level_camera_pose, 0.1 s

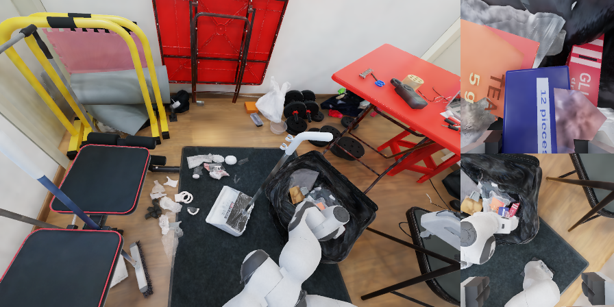R 702 509 96, 0 100 0, 77 0 -64, 78. L 635 985 300, 21 96 17, 59 2 -81, 48. Camera 1203, 11 80 59, 99 -13 0
R676627274500600500577500436078 L659746325521596517559502419048

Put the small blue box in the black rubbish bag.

R676627274500600500576500436078 L661747327523596516557500418052
